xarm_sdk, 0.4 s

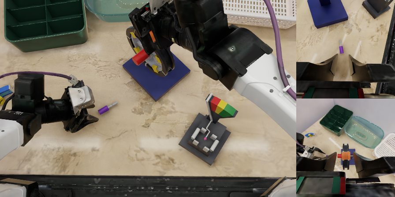R 369 8 283, 65 60 -46, 68 -73 1, 62. L 241 161 43, 29 -80 -53, -93 -36 4, 38. Camera -2 -2 848, 33 1 -94, 1 -100 -1
right.set_servo_cartesian([368.9, 8.0, 282.9, 178.7, -62.4, 43.9])
right.set_gripper_position(619)
left.set_servo_cartesian([241.2, 161.1, 43.3, 175.4, -58.0, -65.0])
left.set_gripper_position(375)

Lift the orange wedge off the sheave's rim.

right.set_gripper_position(615)
left.set_servo_cartesian([251.1, 159.5, 64.2, 180.2, -61.1, -70.6])
left.set_gripper_position(384)
